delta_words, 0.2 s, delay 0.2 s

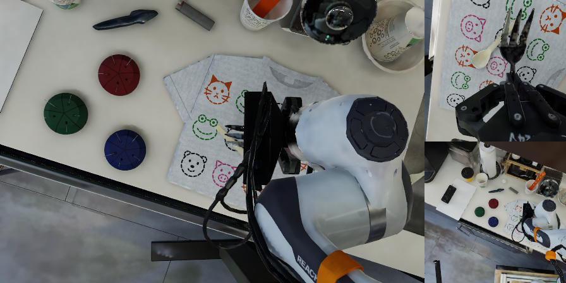R 236 752 16, 0 100 -1, 3 1 100, 9. Camera 1010, 15 99 1, 99 -15 0

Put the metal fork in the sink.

R right 20 down 1 ccw 2 close 9
